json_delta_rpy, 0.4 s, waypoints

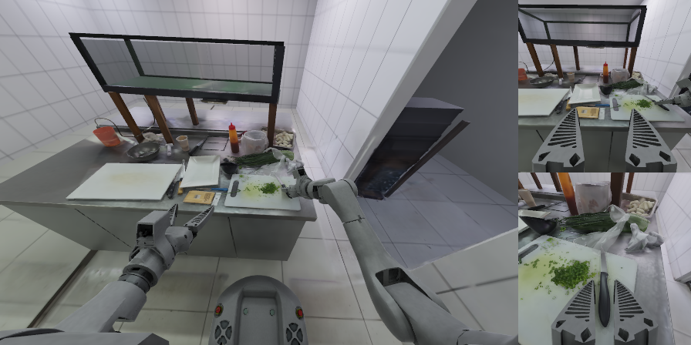R 629 -133 29, 65 24 -72, 35 -94 0, 45. L 354 252 215, 93 -2 -37, -1 -100 2, 119. Base. Camera 65 27 654, 74 0 -67, 3 -100 2

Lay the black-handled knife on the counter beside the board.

{"right": {"position": {"x": 0.7, "y": -0.1, "z": -2.9}, "rotation": {"roll": -0.1, "pitch": 0.0, "yaw": 0.0}, "grip": 0.36}}
